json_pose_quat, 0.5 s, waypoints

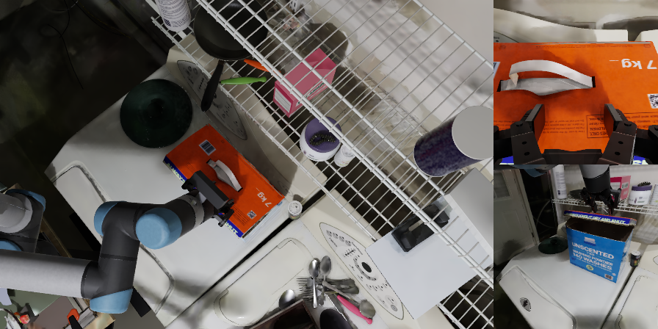R 587 -285 343, 53 5 -85, 9 -100 0, 56. Camera 523 -465 1448, 15 17 -97, 77 -64 0
{"arm": {"position": [0.587, -0.285, 0.343], "rotation": [0.013, -0.960, -0.043, -0.275], "gripper": 0.056}}

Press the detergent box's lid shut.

{"arm": {"position": [0.575, -0.286, 0.294], "rotation": [0.012, -0.960, -0.042, -0.276]}}
